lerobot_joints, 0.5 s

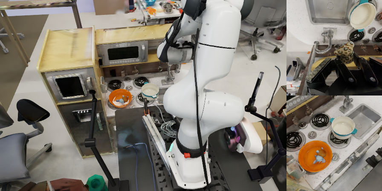R joints -21 27 14 -134 -10 186 -7, 613 -30 360, 44 7 -90, -12 99 2, 39. Camera -404 236 1169, 67 -7 -74, -10 -99 0
{"j1.pos": -20.8, "j2.pos": 27.1, "j3.pos": 14.2, "j4.pos": -134.0, "j5.pos": -9.9, "j6.pos": 186.4, "j7.pos": -6.5, "grip.pos": 44}

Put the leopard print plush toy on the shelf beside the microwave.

{"j1.pos": -17.9, "j2.pos": 32.2, "j3.pos": 12.3, "j4.pos": -129.0, "j5.pos": -9.1, "j6.pos": 192.3, "j7.pos": -6.7, "grip.pos": 23}
